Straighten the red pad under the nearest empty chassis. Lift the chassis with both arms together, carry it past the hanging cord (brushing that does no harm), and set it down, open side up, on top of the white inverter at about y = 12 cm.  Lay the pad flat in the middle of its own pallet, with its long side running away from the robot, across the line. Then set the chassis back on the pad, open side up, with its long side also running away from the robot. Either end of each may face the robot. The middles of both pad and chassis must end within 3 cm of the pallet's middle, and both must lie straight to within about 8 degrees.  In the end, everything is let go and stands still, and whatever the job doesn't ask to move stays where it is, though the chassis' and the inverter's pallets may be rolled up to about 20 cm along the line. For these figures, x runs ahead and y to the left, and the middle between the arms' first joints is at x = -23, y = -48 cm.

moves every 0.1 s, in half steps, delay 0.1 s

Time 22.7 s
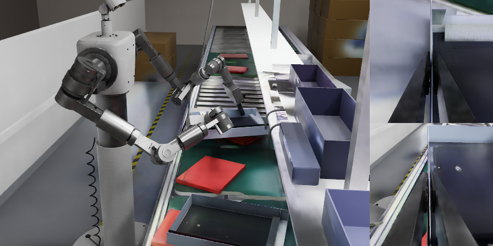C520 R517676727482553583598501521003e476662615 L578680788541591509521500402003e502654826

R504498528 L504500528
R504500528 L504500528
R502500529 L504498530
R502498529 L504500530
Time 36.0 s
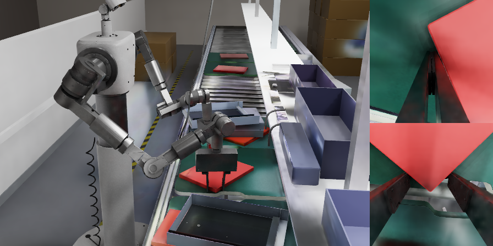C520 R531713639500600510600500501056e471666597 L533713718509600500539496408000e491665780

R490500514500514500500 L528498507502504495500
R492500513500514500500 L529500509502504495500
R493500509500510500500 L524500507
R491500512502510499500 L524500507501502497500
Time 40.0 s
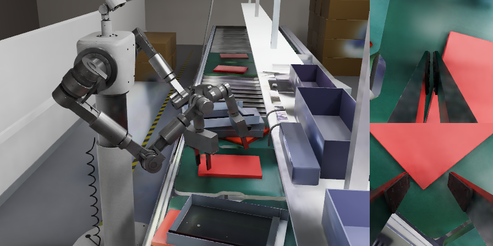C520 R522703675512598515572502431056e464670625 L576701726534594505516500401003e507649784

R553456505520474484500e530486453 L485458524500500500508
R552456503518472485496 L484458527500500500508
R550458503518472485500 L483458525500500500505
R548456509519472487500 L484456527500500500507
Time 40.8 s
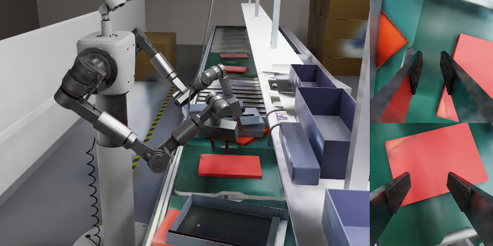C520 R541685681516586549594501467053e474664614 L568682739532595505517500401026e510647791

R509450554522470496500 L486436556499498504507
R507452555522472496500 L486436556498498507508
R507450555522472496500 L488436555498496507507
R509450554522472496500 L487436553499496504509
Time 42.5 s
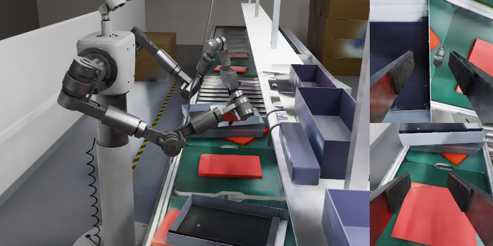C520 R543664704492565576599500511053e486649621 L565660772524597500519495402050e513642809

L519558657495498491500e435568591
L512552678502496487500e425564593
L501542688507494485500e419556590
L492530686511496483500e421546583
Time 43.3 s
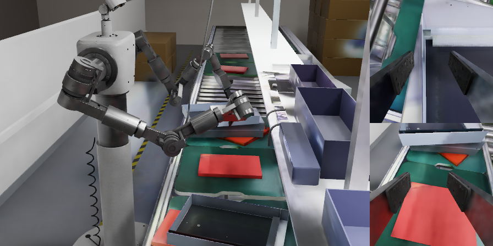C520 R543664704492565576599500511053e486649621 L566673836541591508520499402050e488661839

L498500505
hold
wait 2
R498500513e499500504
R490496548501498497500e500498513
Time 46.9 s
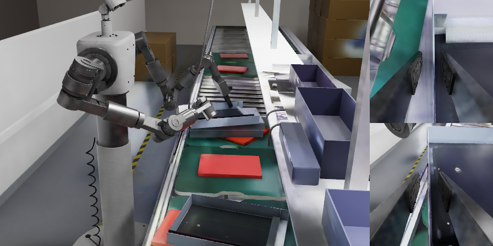C520 R506681777484554583598500519025e476652647 L567684838542590508519500402025e480668837

R498502501500500500476 L500502500500500500476
R500500500500500500494 L500500500500500500494
hold
hold
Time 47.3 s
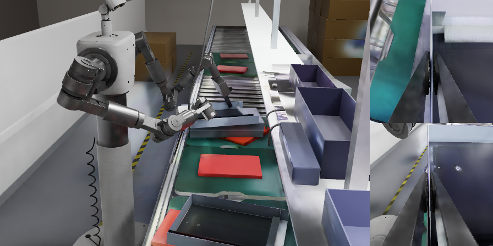C520 R505682777484554583598500519003e476652647 L567685838542590508520499402003e480668836

hold
R500496500 L500496500
R500490500 L500490500
R502480495 L504480494
R507474489 L507474489
R510476486 L511474488
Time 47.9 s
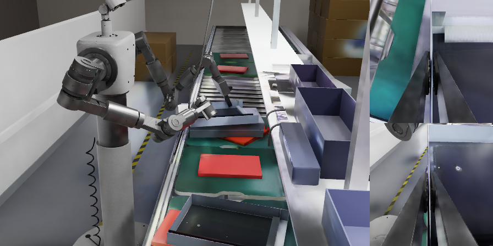C520 R505680777483553583598501519003e476652646 L567683837541591508519500402003e481668835

R510482486 L510480486e525492474
R506490492 L506488492e515498478
R503498497 L503496497
hold
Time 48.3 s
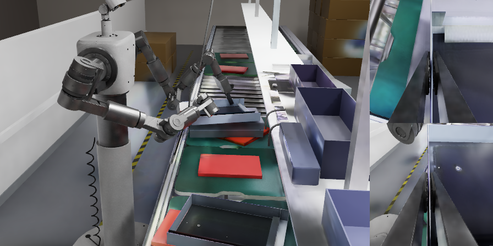C520 R506677775484554583598500519003e478651644 L568680835542591508519500402003e485666832

hold
R504498494 L505500496
R507498489 L507500491
R513500483 L511498483
R517500477 L514498480
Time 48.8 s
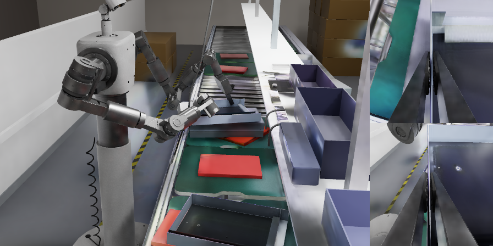C520 R507677773483554583598501519003e479651643 L569680833541591508520500402003e486666831

R517500475 L515500478
R517500477 L517500477e516498469
R519500476 L517498477e516498467
R519500476 L517498477
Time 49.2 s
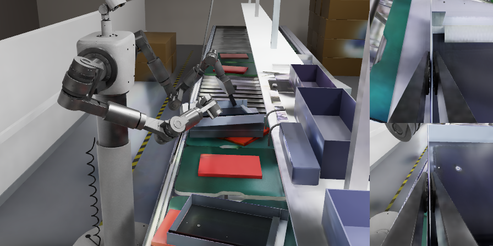C520 R510677768483554583598501519003e480651640 L572680829541591508520500402003e488665827

R519500476500498500498 L516500479500498500498
R512500485 L511498488
R510500486e497506497 L510498486
R514500478e495508493 L512500481
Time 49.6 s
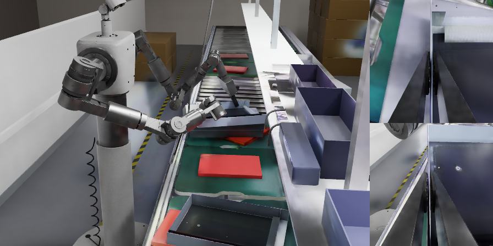C520 R514676764482554583598501520003e481651638 L575680825541591508520500402003e490665823

R517500475 L515500478
R517500477 L515498476
R517500477 L515498478e511496473
R517500475 L515500478e511496471
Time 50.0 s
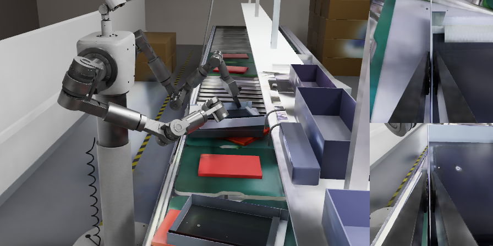C520 R516677760482554583598501520003e481651636 L577680820541591508521500402003e492664820

R517500475 L515498478
R515500478 L515498478
R510500475 L511498477
R507500472 L506500475
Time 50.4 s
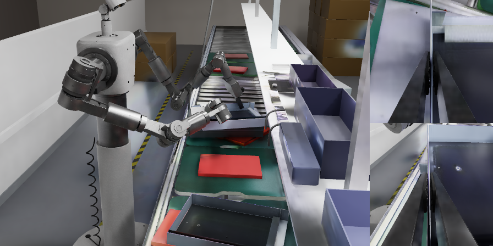C520 R519677755482554583598501520003e483651633 L580680816541591508521500402003e494663815

R508500469 L505500473
R508500474 L506498475
R503502473501498497498e494512489 L501498474
R499502473e491514486 L499500473
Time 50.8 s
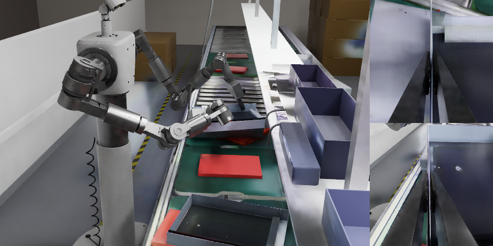C520 R521677749482554582598501521003e483653628 L581680810541591508521499402003e495663812

R499500473 L499500473
R498500471 L499500473
R498500471 L498500471
R498500471 L496500472
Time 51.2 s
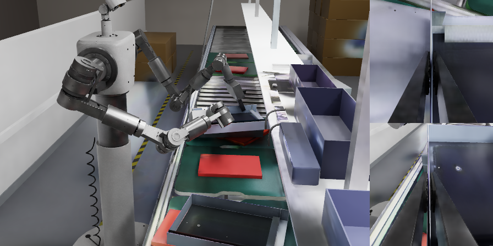C520 R520677743482554583598500521003e482655624 L581680804542591508521499402003e495663808

R498500471 L496498472e500500470
R498500471 L498500471e500500470
R498500471 L498500471
R498500471e490512489 L496500472
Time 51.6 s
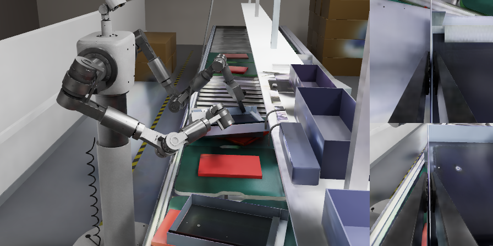C520 R520677737482554583598500521003e481657620 L581680798542591508521499402003e495663803

R498500471e490512489 L497500473
R499498473 L498498471
R498500471 L498498471
R498500471 L498500471
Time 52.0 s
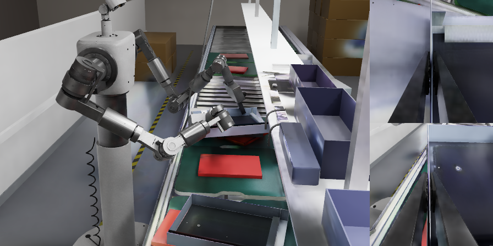C520 R519677731482554583598500521003e479659616 L580680792541591508521499402003e495663799

R498500471 L498500471
R498500471 L496500472
R498500471 L496500472
R498500471e488510489 L498500471
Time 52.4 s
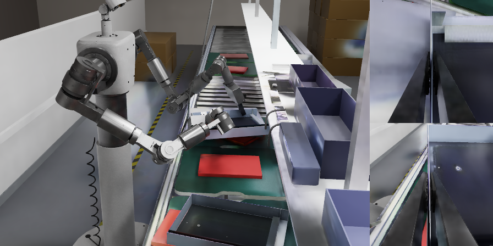C520 R519677725482554583598500521003e478661611 L579680787541591508521499402003e495663795

R496500472e488512491 L498500471e506496498
R496498472 L497498473e507496502
R498500471 L498500475
R499500473 L498500471
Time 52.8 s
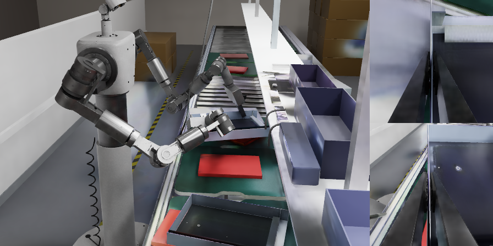C520 R518677719482554583598500521003e476663608 L579680781541591508521499402003e495663793

R498500471 L496498472
R498500471 L496498472
R496500472 L498500471e509494501
R498500471 L498500471e511492507
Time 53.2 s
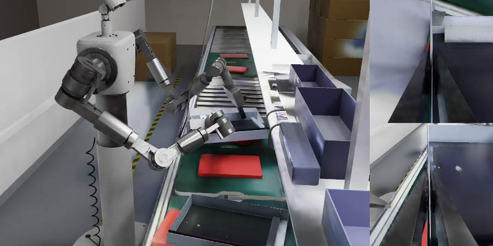C520 R517677713482554583598500521003e475664604 L578680775541591508521499402003e495662790

R498500471 L497500473
R498498471 L496500472
R498500471 L499498473
R498500471e490506489 L499498473e511492500
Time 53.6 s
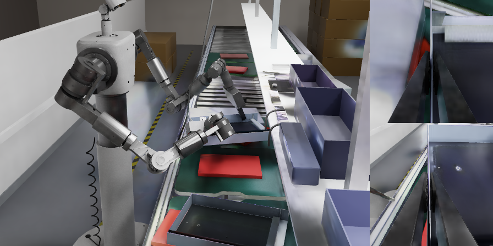C520 R517677707482554582598500521003e473665600 L577680769541591508521499402003e496661790

R496500472e490506489 L498500471e512490504
R497500473 L497500473
R497502473 L499502473
R497504473500502500498 L501504472
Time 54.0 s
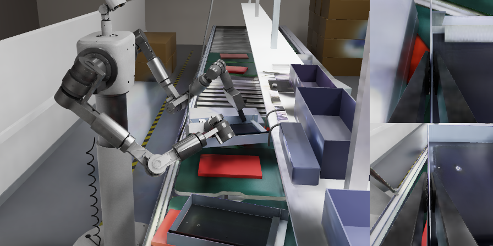C520 R516677702482554583598501521003e472666596 L577680763541591508521499402003e498660789

R496504476 L501504472e510492505
R497502484 L500502481e514490516
R496506489500502500498 L503506484502504499498
R495512487500506500498 L505512479500506500498
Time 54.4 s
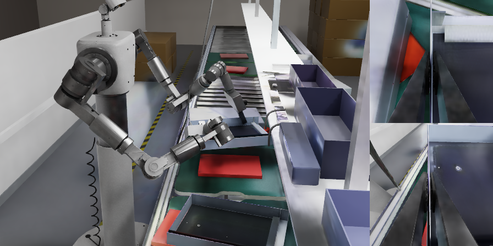C520 R515678697483554583598500520003e469667593 L577681758541591508520500402003e499659789

R494512489 L503512480
R492514490500504500498 L503512480500506500498
R495516491500506500498 L505514479500506500498e509494514
R493516492500506500498 L507516476500506500498e512492517
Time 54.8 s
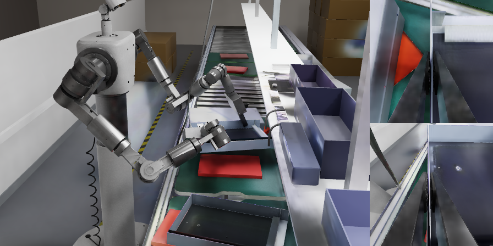C520 R514681695486554583599501516003e466669591 L578684753541591506516499401003e499659788

R493516492500506500498 L507516478502506499498
R494516489500506500498 L505514479502506499498
R492516490500506500498 L505516479500506500498
R493516492500506500498 L507516478500506500498
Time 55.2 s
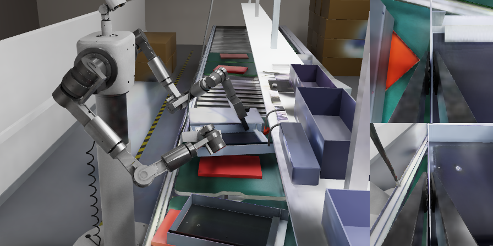C520 R513684693490554584599501512003e461672588 L579687749542591505512500401003e500658790

R493516492500506500498 L505516479500506500498e508494510
R493516492502506499498 L505514479500506500498e511492513
R493516492500506500498 L505514479500506500498
R495516491500506500498 L505514477500506500498
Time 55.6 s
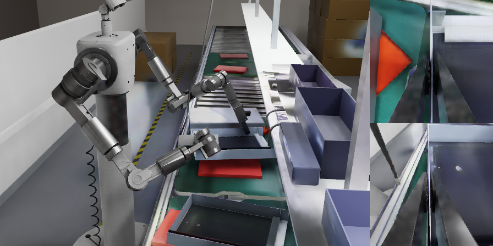C520 R511687692494554584600501507003e456675586 L580691744542591503507500400003e501658790

R495516491500506500498 L505514477500506500498
R493516492499506498498 L505516477500506500498
R493516492500506500498 L505516477500506500498e509492507
R495518491500506500498 L505516477500506500498e512490509
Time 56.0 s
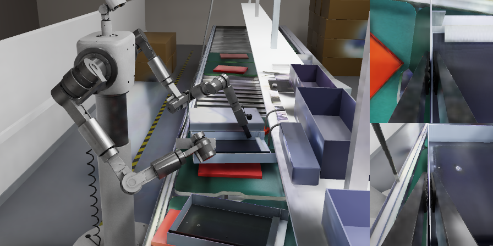C520 R510691690498554584600501502003e451677584 L581694739542591501503500400003e501657789

R495518491499506498498 L507516478500506500498
R495516491500506500498 L505516479500506500498
R495516491502504499498 L505514477500506500498
R495516493502506499498 L505514477500506500498
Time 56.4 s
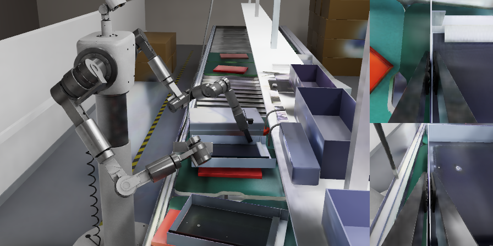C520 R509694688501554584600501498003e446679583 L582698734542591499498500400003e502656789

R495516493499506498498 L505514477499506498498e509490501
R495516493499506498498 L505516477500506500498e510490505
R495516491 L505516479502506499498
R495516491500504500498 L505514477500506500498
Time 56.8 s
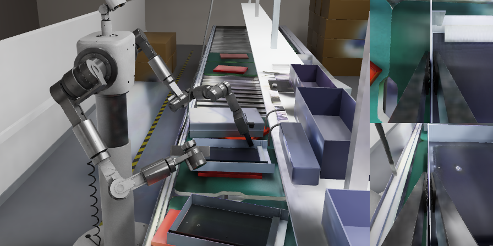C520 R507698687505554584600501493003e441681581 L583701729542591497494500400003e503655789

R495514493500506500498 L505514479500506500498
R496514495 L503514484
R499516496 L502514489e506494504
R499516498 L502514495e505496509
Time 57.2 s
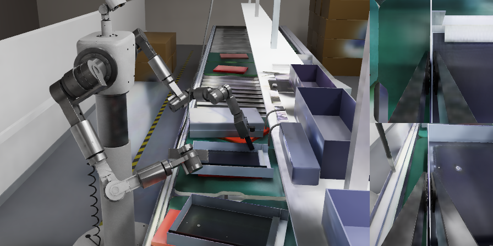C520 R507701685508554584600501490003e437682581 L583704725541591496491500400003e503654787

R500514500 L502514499500502500498
R500508500500502500538 L500508500500502500538
R500502500499502498538 L501502502500502500538
R500500500500500500522 L500500500500500500522
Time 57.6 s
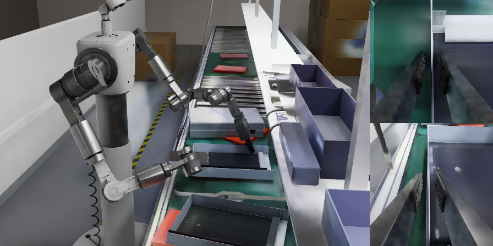C520 R507703685509553584600500490029e436682580 L584706725542591496490500401028e504654788

hold
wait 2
R500484500 L500484500
R500468500 L500468500
R504448492499500498505 L495446504500500500505
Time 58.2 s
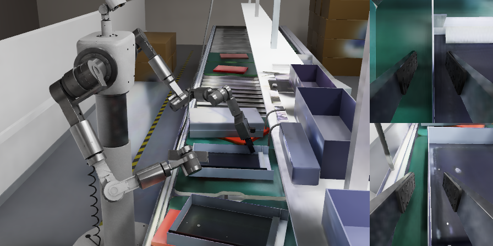C520 R507701685508553584599500490040e437682580 L584704725542591496490500401040e505653788

R507434485500500500505 L491434510500500500505
R516426462500500500518 L478426521499500498519
R525424444499500498517 L463424534500500500517
R524438449499500498514 L466440531500500500513
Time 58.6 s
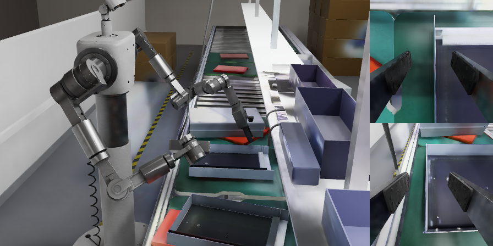C520 R509687680509553584599500490059e442679577 L580690728542591495489500401059e507651790

R518454462500500500509 L476456523500500500508
R508478480 L489480512
R502494495 L497496503
hold
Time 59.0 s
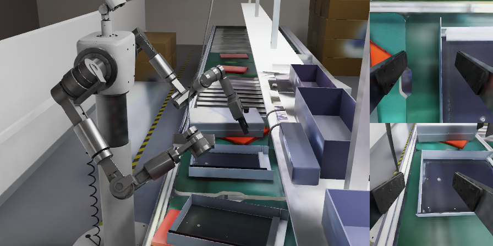C520 R513679673509553584599500489071e447675573 L576682732542591495489500401069e508650792

hold
hold
hold
hold
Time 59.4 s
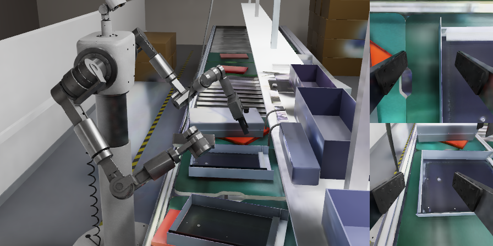C520 R513679673509553584599500489071e447675573 L576682732542591495489500401069e508650792

hold
hold
hold
hold
